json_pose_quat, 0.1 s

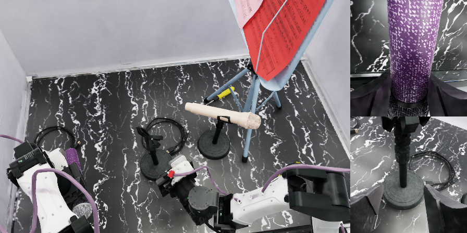R 237 104 140, 90 43 -4, 43 -89 14, 54. L 177 344 117, 20 -27 -94, 33 -89 32, 43. Camera -176 141 991, 56 -8 -82, -14 -99 1
{"right": {"position": [0.237, 0.104, 0.140], "rotation": [0.104, -0.690, -0.208, -0.685], "gripper": 0.054}, "left": {"position": [0.177, 0.344, 0.117], "rotation": [0.153, 0.968, 0.183, 0.074], "gripper": 0.043}}

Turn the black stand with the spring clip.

{"right": {"position": [0.246, 0.098, 0.114], "rotation": [0.190, -0.664, -0.295, -0.660]}, "left": {"position": [0.162, 0.384, 0.080], "rotation": [0.030, 0.993, 0.059, 0.098], "gripper": 0.000}}
